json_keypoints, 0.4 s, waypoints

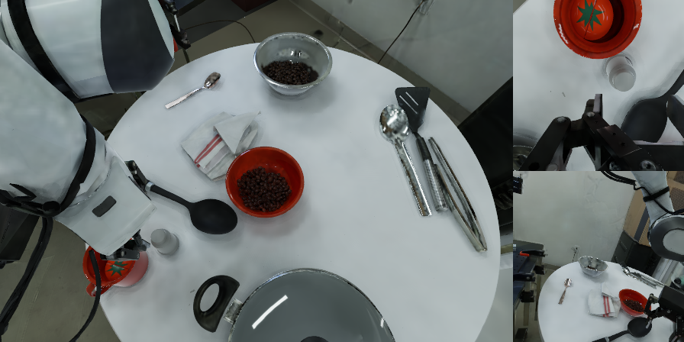R 596 -312 136, 1 1 -100, -73 68 0, 60. Camera 812 -285 579, -30 34 -89, 75 67 0
{"arm": {"points": [594.9, -313.4, 256.3, 624.9, -339.7, 136.3, 566.6, -285.1, 136.3]}}

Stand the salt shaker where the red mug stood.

{"arm": {"points": [597.4, -314.4, 251.4, 626.3, -341.8, 131.3, 567.9, -286.8, 131.5]}}
